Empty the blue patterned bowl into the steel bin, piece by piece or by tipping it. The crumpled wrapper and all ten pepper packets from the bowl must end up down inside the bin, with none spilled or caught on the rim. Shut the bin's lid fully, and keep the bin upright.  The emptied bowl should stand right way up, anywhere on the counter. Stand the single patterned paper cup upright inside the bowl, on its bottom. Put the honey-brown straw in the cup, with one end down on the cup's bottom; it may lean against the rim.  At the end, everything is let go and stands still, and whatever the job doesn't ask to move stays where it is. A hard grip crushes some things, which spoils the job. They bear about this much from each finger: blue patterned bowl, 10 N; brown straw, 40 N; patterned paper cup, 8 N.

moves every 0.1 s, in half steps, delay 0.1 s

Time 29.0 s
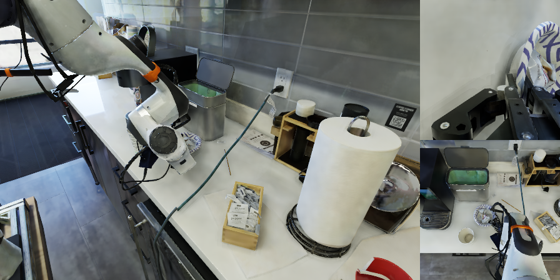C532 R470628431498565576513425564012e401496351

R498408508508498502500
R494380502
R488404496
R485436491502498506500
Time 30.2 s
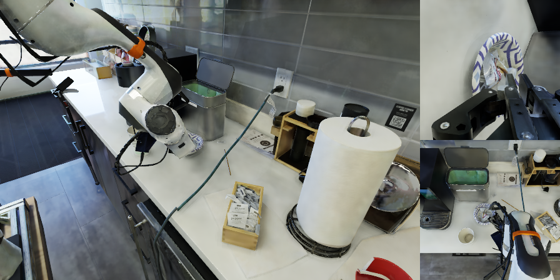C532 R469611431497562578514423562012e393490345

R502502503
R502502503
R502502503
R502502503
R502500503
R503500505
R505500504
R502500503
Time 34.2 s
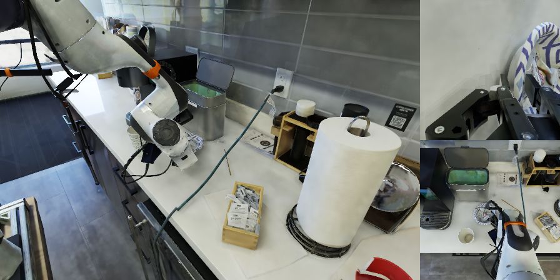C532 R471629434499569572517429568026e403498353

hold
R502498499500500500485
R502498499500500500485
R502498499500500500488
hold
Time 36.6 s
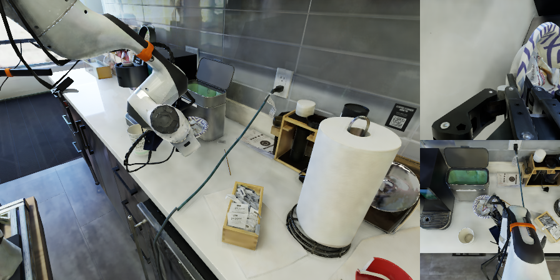C532 R476612436504562578514422561012e397492349

R470500491500496507500
R472500494500496507500
R479494497502496506500
R486490497
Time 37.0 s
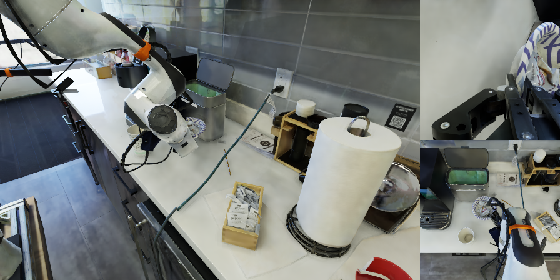C532 R473613435501563578515423562012e396492348

R494490499
R501492497
R501498497
R502500499
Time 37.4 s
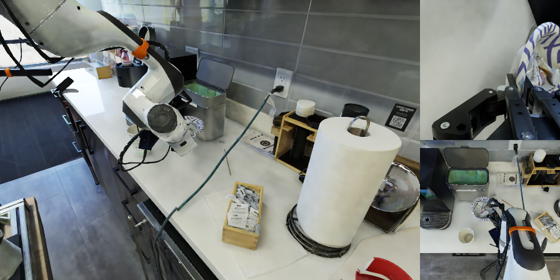C532 R472611435500562578515422561012e395491347

hold
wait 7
R494460509503500505500
R485418517508500512500
R479380523511500517500
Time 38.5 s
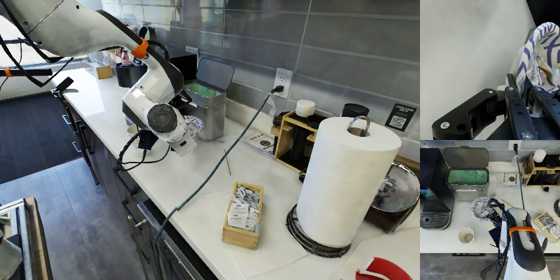C532 R470607437497561579518422560012e392489345

R479354526512500518500
R479352533512500518500
R480358539512500518500
R486376559512500518500
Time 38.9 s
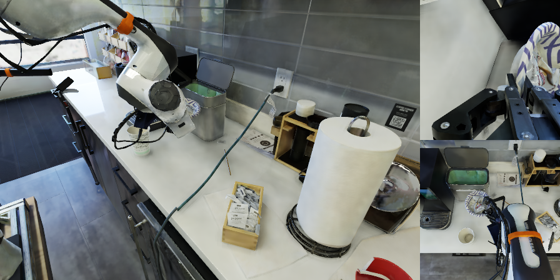C532 R467588441492555583523420556012e387486342

R493392576513500520500
R499408601513500520500
R505420618511500521500
R516442623510498520500
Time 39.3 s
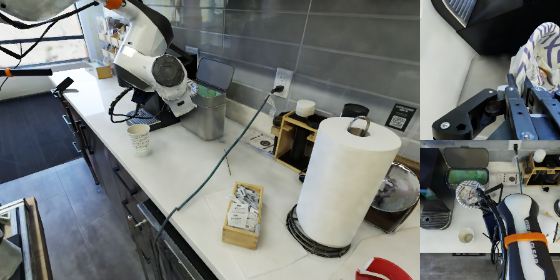C532 R465570453486548587532419550012e385486342

R526462621509498518500
R533482610508500516500
R544498608511500517500
R548504610511500517500
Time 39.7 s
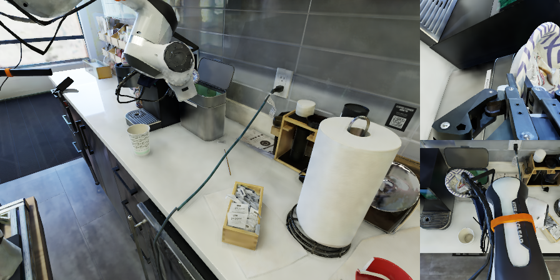C532 R467566467481544588537420548012e391489347

R548506607513500516500
R542504601520502523500
R534500597527502530500
R523496583533502536500
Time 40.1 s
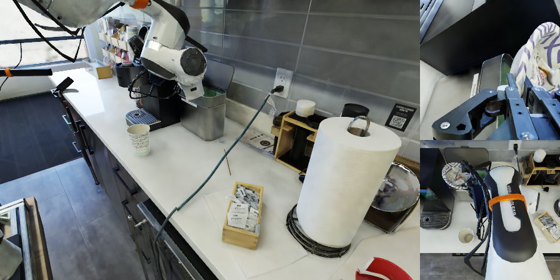C532 R471567477477537590543421544012e398494352

R516494568538502540500
R511490557542504542500
R508484549542504542500
R506482546542504539500
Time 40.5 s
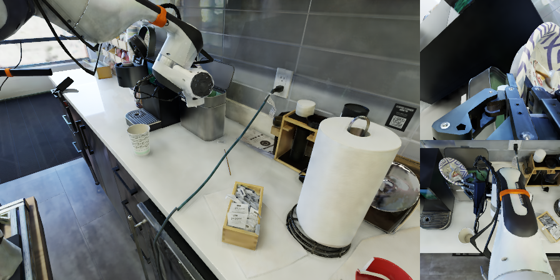C532 R470567484472516594559426531012e405500356

R503478546544504538500
R503478541543504537500
R505478537540504536500
R510480530538506533500
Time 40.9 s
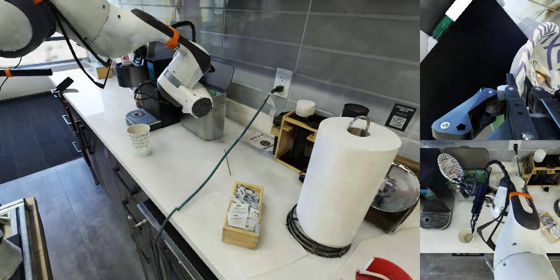C532 R467564488470493595573434518012e410505357

R514478525536506534500
R518478520536506534500
R520478516536506534500
R522476512536506534500
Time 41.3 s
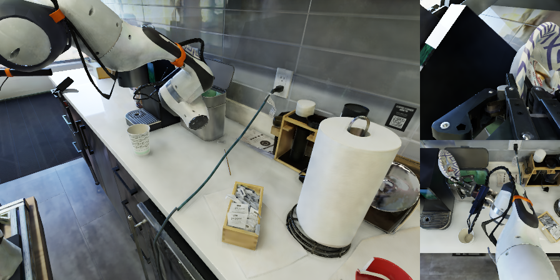C532 R467561490474471592584446507012e415510358

R524476508535506535500
R526476507535506535500
R527476504534506538500
R530478502534506538500
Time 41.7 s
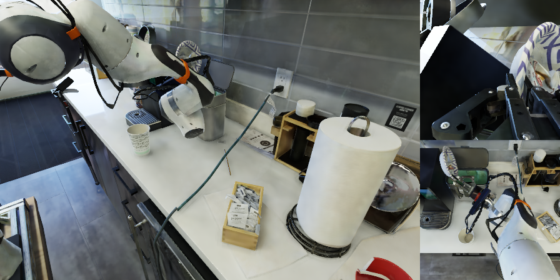C532 R467557489479456587590457500012e418514358

R531480499532504539500
R532482498532504539500
R533482495532504539500
R531490499524504530500
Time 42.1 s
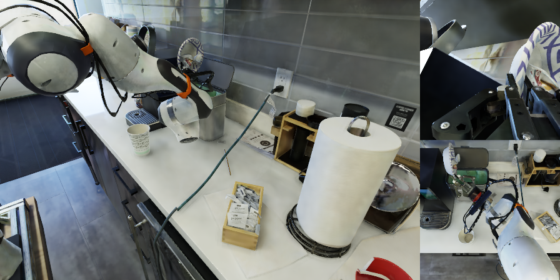C532 R469553488488439578597474495012e422519359

R525498502516504521500
R523502506509504513500
R523502506505504511500
R522502507504506509500
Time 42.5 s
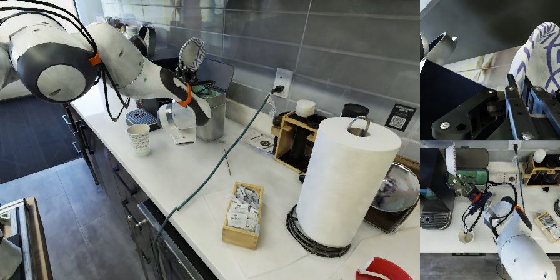C532 R469553488490436576597478494012e423521359

R520502509504506509500
R514506507503504508500
R509508506
R508506505
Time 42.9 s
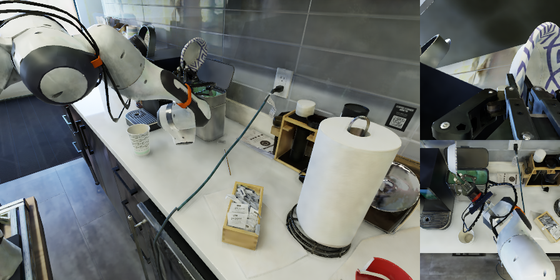C532 R471553488494434575598482492012e423522359

R505504504
hold
hold
hold
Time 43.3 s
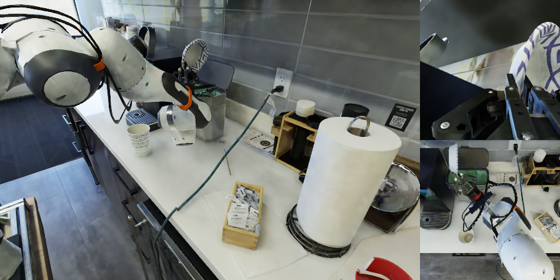C532 R472553488495434575598483491012e424523359

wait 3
R487512477487500487500
R477522453476500475500
R465530428467500464500
R455534410462500456500
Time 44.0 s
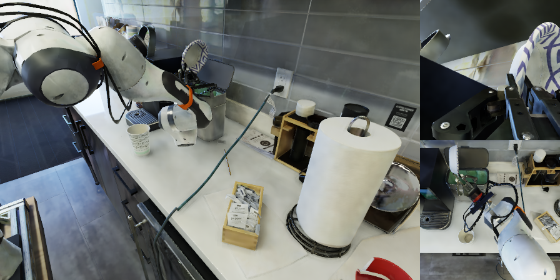C532 R472556486491438578597476493012e423520357

R451534403459500452500
R446536402457502452500
R445540405458502454500
R445544405459502452500
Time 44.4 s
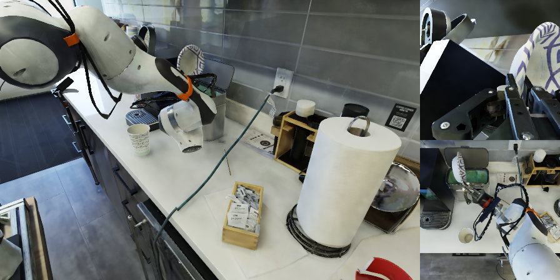C532 R469561473480457588590456499012e418511351

R449550404459500452500
R454554404459500452500
R459556405461500454500
R462556405462500453500
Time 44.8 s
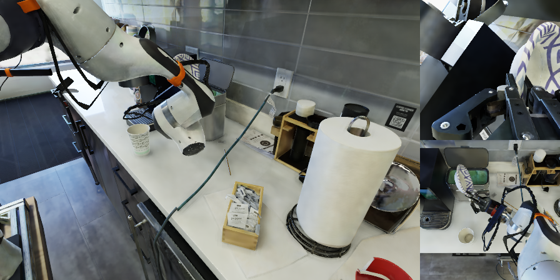C532 R465569462473480594579439509012e412502347

R463558407462498453500
R465558406462498453500
R467560409462498453500
R468560411462498453500
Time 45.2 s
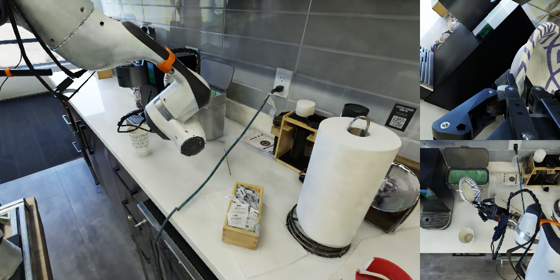C532 R464578450471503596565427522012e405495343

R469564415462498453500
R472566420464496452500
R474572426465496454500
R477576432463494455500
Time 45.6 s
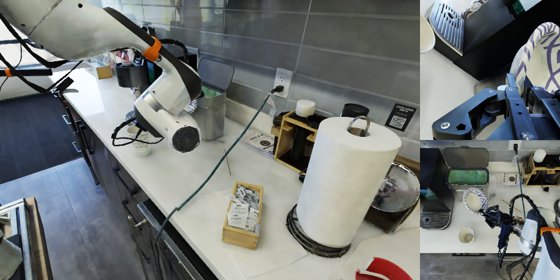C532 R463588440475526593549421535012e399491341

R481580438463494455500
R485582443462494453500
R489586447462492453500
R491588449463492455500
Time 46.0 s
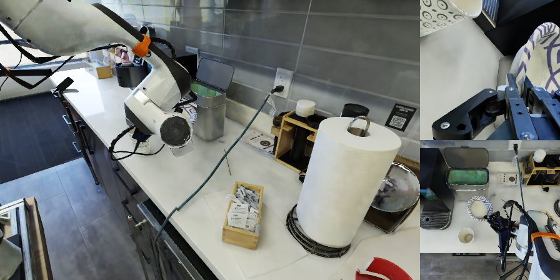C532 R465602433485550585531421552012e395489341

R493588452464492456500
R492586455467492460500
R490562466476490470500
R489556476484490479500
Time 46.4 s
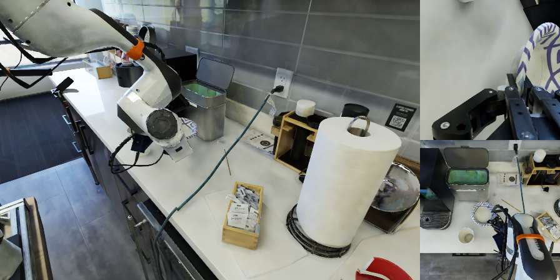C532 R465613428494564577518425564012e394489343

R491554482491492487500
R493558486493494490500
R492550491496494493500
R491544494497494495500
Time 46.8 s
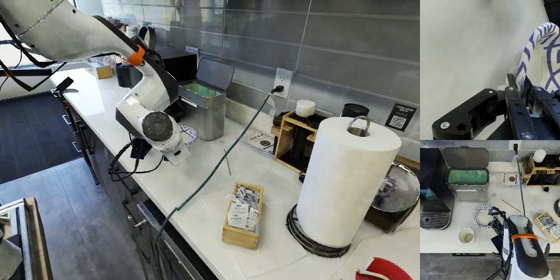C532 R465619426495566575516427566012e395490344

R494536499498494494500
R498530501500496493500
R499526503500496493500
R499526503500496493500
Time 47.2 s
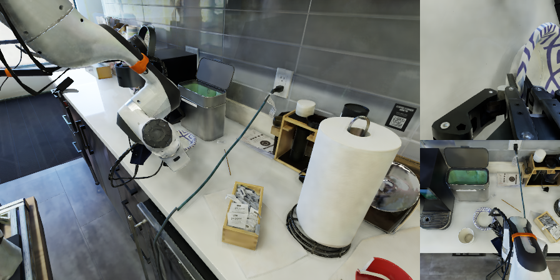C532 R464623426495567574515427567012e398492346

R499526503498496494500
R501524502498496494500
R501520502499494496500
R501518502501494494500
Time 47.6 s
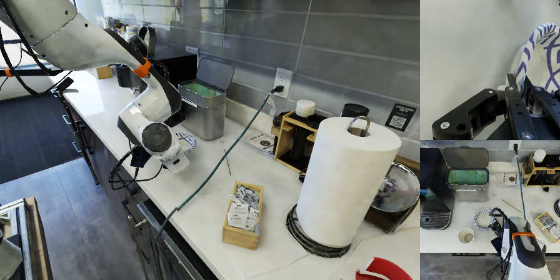C532 R464626426495567574515427567012e399493346

R501514502501494494500
R501512502501496494500
R501508502501496494515
R501506502501496494515
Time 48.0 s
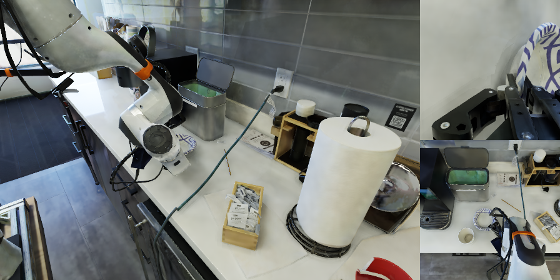C532 R464627426495567574515427567014e400493347

R501506502501496494512
R500506500501494494500
R498506501499496496500
R498506501
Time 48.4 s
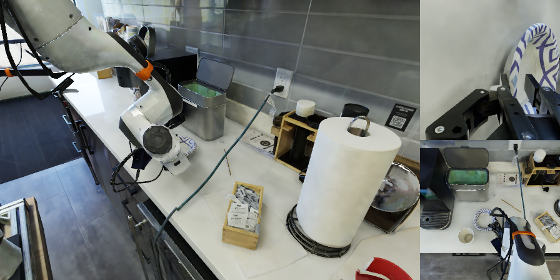C532 R464627426495567574513427567026e400493347

hold
hold
hold
hold
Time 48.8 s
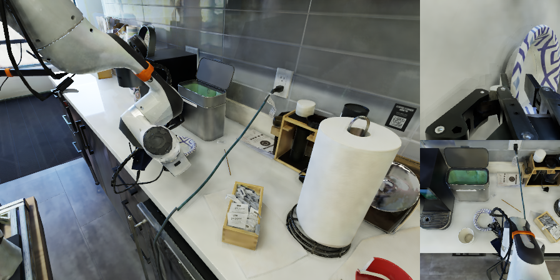C532 R464628426495567574512427567026e400494347

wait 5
R502476475
R503454450
R512434456501504509540
R514420470504508521540
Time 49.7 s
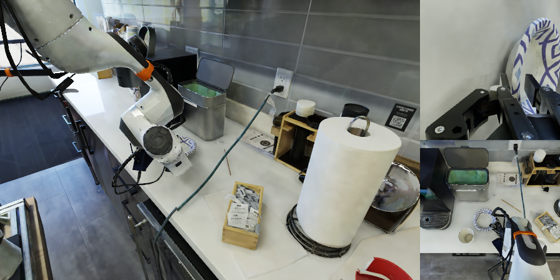C532 R468624422497567574514427567033e399492346

R517412504509514535540
R524416530510518544533
R533422548510520548524
R540428555511520553516
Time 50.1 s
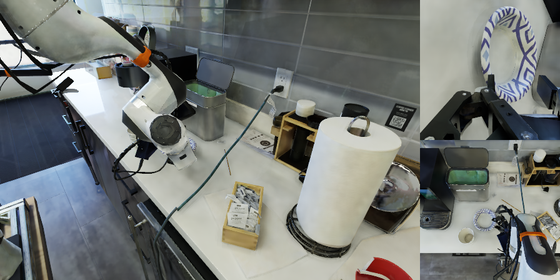C532 R473613426494564577530428562063e397491344

R545432554511520553507
R548438555510520556500
R549440554510520556500
R549440554510520556500
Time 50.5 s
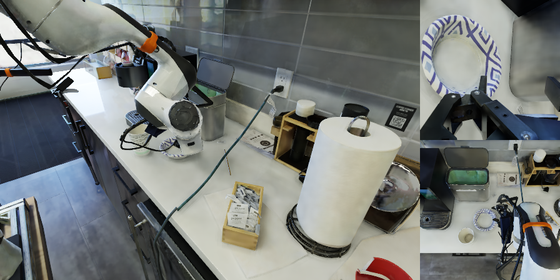C532 R480602435491557582554434552070e400493345

R551438553510520556500
R550436551510520556500
R550436551510520556500
R551434553510520556500
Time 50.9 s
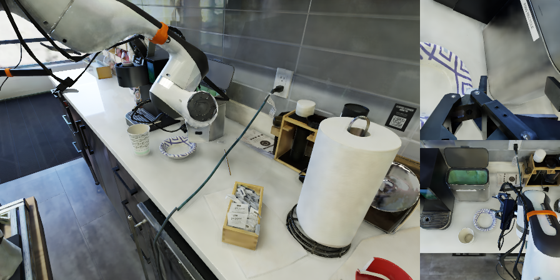C532 R488593444489550586575447540070e403495347

R552432554510520556500
R553430556510522556500
R553428559512522554500
R552428562513522556500
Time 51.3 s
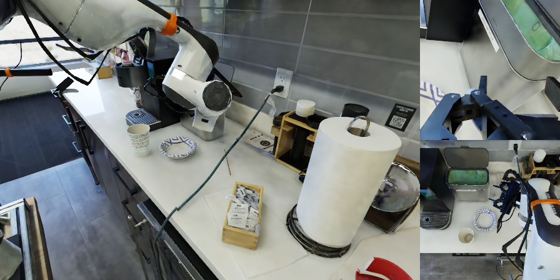C532 R496583452489544589590465528070e407499349

R551430564513522556500
R554432565513522556500
R555438567513522556500
R556442568513522553500
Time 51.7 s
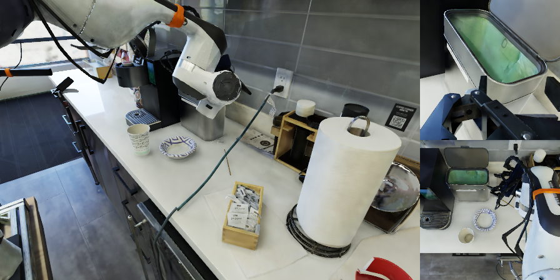C532 R504573461492536593598487514070e411502351

R543462551510514541500
R546468549508514538500
R547474546507514536500
R548472545507516536500
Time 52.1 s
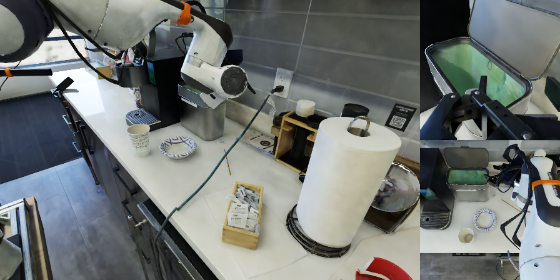C532 R509567468493531595600505506070e414507354

R537480535506512527500
R534482530505510523500
R531484525504510521500
R531484523504510521500
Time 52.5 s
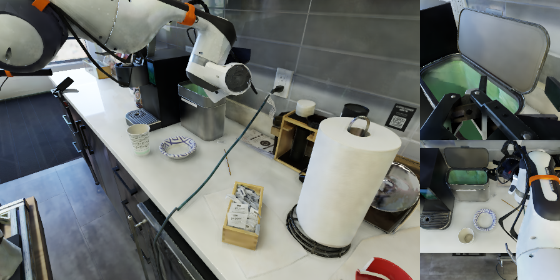C532 R514565473495528596599515501070e416511356

R528484520503508519500
R525486520504508517500
R524486518504506517500
R523488516504506517500
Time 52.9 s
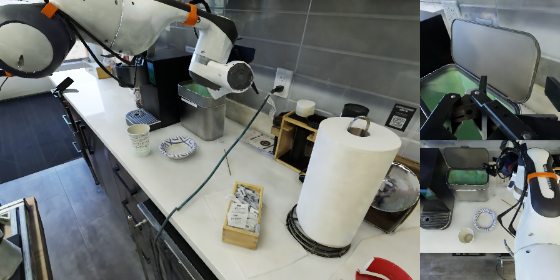C532 R516563476497527596598521497070e418513358

R521488515503506515500
R519490511503506512500
R516492506502504511500
R512492504503504508500
